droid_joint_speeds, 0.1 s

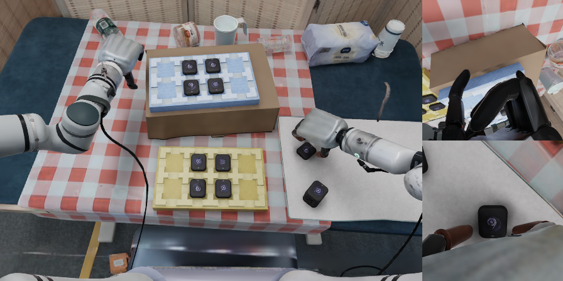R joints 26 -76 23 -88 -95 21 -44, 395 -268 40, 0 0 -100, 77 64 0, 47, tips -5 88 130, -13 126 157, -17 76 90, -33 82 79, -47 83 64. L joints -46 -91 -36 -83 27 50 77, 555 203 141, 21 -41 -89, 96 -9 27, 74, tips 30 82 134, 44 144 144, 33 86 79, 49 84 69, 60 88 52. Camera 13 15 723, 50 -2 -87, 0 -100 2

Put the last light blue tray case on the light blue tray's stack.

[0.00, -0.06, -0.02, 0.06, -0.02, 0.01, -0.01, 0.48, 0.000, 0.000, 0.000, 0.000, 0.000, 0.000, 0.000, 0.000, 0.000, 0.000, 0.000, 0.000, 0.000, 0.000, 0.000, 0.00, 0.00, 0.00, 0.00, 0.00, 0.00, 0.00, 0.25, 0.000, 0.000, 0.000, 0.000, 0.000, 0.000, 0.000, 0.000, 0.000, 0.000, 0.000, 0.000, 0.000, 0.000, 0.000]
